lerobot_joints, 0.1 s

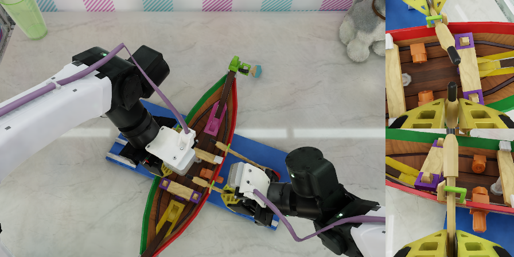R joints 37 78 17 25 -32 -24, 200 -48 75, 23 83 -51, 97 -24 5, 6. L joints -32 105 81 -68 29 91, 240 64 121, -28 -41 -87, -85 53 3, 11. Camera 12 2 714, 46 3 -89, 1 -100 -2
{"right_j1.pos": 36.8, "right_j2.pos": 78.3, "right_j3.pos": 17.4, "right_j4.pos": 24.6, "right_j5.pos": -32.4, "right_j6.pos": -24.3, "right_grip.pos": 6, "left_j1.pos": -31.8, "left_j2.pos": 104.6, "left_j3.pos": 81.1, "left_j4.pos": -67.8, "left_j5.pos": 29.4, "left_j6.pos": 90.7, "left_grip.pos": 12}

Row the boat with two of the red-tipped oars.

{"right_j1.pos": 40.5, "right_j2.pos": 76.1, "right_j3.pos": 14.1, "right_j4.pos": 30.4, "right_j5.pos": -20.3, "right_j6.pos": -14.9, "right_grip.pos": 0, "left_j1.pos": -30.8, "left_j2.pos": 102.2, "left_j3.pos": 78.0, "left_j4.pos": -61.0, "left_j5.pos": 29.9, "left_j6.pos": 80.0, "left_grip.pos": 0}
